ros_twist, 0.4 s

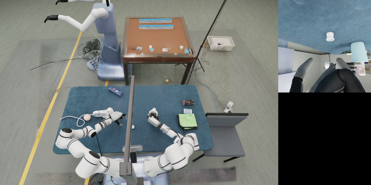R 446 -170 116, 91 -13 -40, 16 99 4, 14, tips -14 99 112, -31 114 141, -28 70 86, -43 79 73, -62 80 69. L 375 94 103, -39 -74 -55, 88 -47 2, 51, tips 21 88 126, 42 130 147, 33 79 77, 44 85 63, 57 82 49. Camera -139 -34 1310, 56 -1 -83, -4 -100 -1

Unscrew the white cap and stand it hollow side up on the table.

right_twist: {linear: {x: -0.001, y: 0.001, z: -0.001}, angular: {x: -0.01, y: 0.01, z: 0.00}}
right_gripper: {position: 0.000}
right_thumb: {thumb_x: 0.000, thumb_y: 0.000, thumb_z: 0.000}
right_index: {index_x: 0.000, index_y: 0.000, index_z: 0.000}
right_middle: {middle_x: 0.000, middle_y: 0.000, middle_z: 0.000}
right_ring: {ring_x: 0.000, ring_y: 0.000, ring_z: 0.000}
right_little: {little_x: 0.000, little_y: 0.000, little_z: 0.000}
left_twist: {linear: {x: 0.002, y: 0.019, z: 0.026}, angular: {x: 0.00, y: 0.00, z: 0.00}}
left_gripper: {position: 0.058}
left_thumb: {thumb_x: 0.000, thumb_y: 0.000, thumb_z: 0.000}
left_index: {index_x: 0.000, index_y: 0.000, index_z: 0.000}
left_middle: {middle_x: 0.000, middle_y: 0.000, middle_z: 0.000}
left_ring: {ring_x: 0.000, ring_y: 0.000, ring_z: 0.000}
left_little: {little_x: 0.000, little_y: 0.000, little_z: 0.000}
